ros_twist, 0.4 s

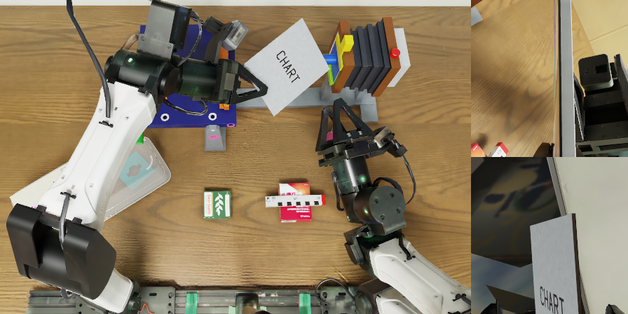R 325 -145 265, 94 25 22, 16 23 -96, 42. L 349 -14 295, 5 -91 -41, -45 -38 80, 3. Camera 22 31 890, 33 -1 -94, 0 -100 1

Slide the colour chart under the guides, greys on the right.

right_twist: {linear: {x: -0.003, y: 0.005, z: -0.001}, angular: {x: -0.01, y: 0.00, z: 0.02}}
right_gripper: {position: 0.043}
left_twist: {linear: {x: 0.013, y: -0.022, z: 0.013}, angular: {x: -0.20, y: 0.25, z: 0.11}}
left_gripper: {position: 0.000}
